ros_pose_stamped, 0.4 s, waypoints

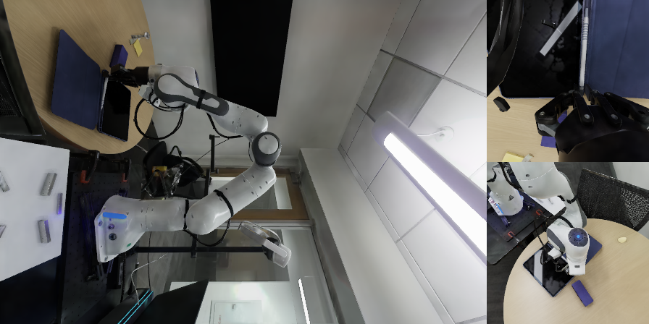R 531 -24 -6, 0 0 -100, 4 100 0, 21. Camera 147 731 499, 7 -100 3, 1 3 100
pose: {position: {x: 0.5308, y: -0.0239, z: -0.0064}, orientation: {x: -0.019, y: -1.000, z: -0.001, w: 0.002}}
gripper: {position: 0.0210}

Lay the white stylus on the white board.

pose: {position: {x: 0.5301, y: -0.0234, z: -0.0027}, orientation: {x: -0.019, y: -1.000, z: -0.002, w: 0.001}}
gripper: {position: 0.0005}
